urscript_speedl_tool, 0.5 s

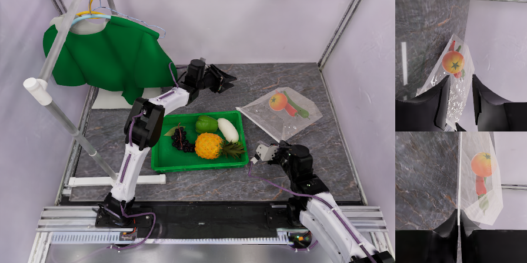R 288 841 432, -20 42 88, 29 -84 47, 2. L 117 807 708, 77 33 54, 29 -94 16, 29. Camera 942, -3 87 50, 100 3 0

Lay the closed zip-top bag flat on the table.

speedl(in_tool([-0.023, 0.008, 0.065, -0.09, -0.11, -0.09]), a=5) # right
rq_move(255) # right
speedl(in_tool([-0.105, 0.018, -0.187, 0.34, 0.23, 0.45]), a=5) # left
rq_move(1) # left
